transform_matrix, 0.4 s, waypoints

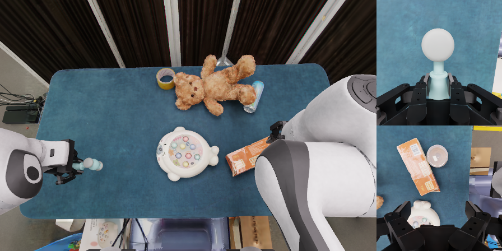R 326 -257 316, -2 0 -100, -100 0 2, 85. L 335 358 142, 2 -15 -99, -99 -11 0, 25. Camera 207 -33 854, 37 1 -93, 0 -100 -1
right matrix: 0.001 -1.000 -0.016 0.326 -1.000 -0.001 0.002 -0.257 -0.002 0.016 -1.000 0.316; gripper: 0.085
left matrix: 0.107 -0.994 0.021 0.335 -0.983 -0.109 -0.151 0.358 0.152 -0.005 -0.988 0.142; gripper: 0.025

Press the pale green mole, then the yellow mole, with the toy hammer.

left matrix: 0.102 -0.995 0.022 0.316 -0.977 -0.104 -0.188 0.418 0.190 -0.002 -0.982 0.142; gripper: 0.000
